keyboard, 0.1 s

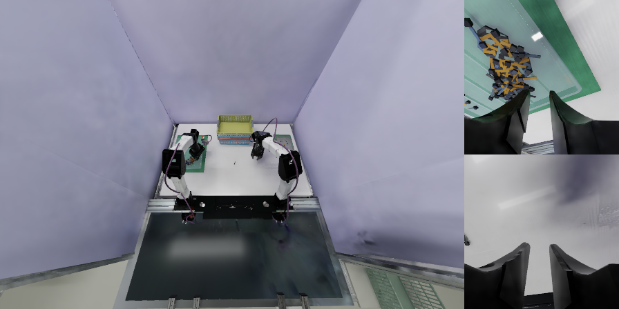R 186 872 502, 4 98 19, 95 3 -32, 27. L -276 894 515, 5 99 10, 84 1 -54, 23. Camera 954, 1 85 52, 100 -1 0

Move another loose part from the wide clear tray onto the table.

R> a14 s2 L> a13 w2 e1
